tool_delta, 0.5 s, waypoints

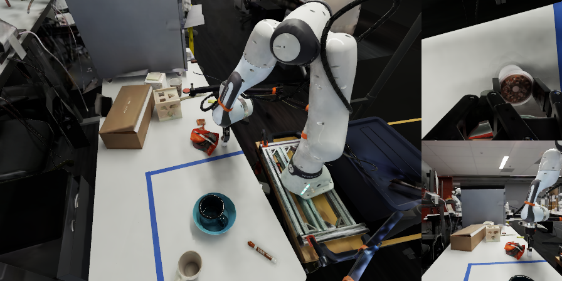R 79 847 782, 0 100 0, 3 0 -100, 39. Camera 899, 0 74 67, 100 0 0

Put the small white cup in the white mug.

R500523469499501502461
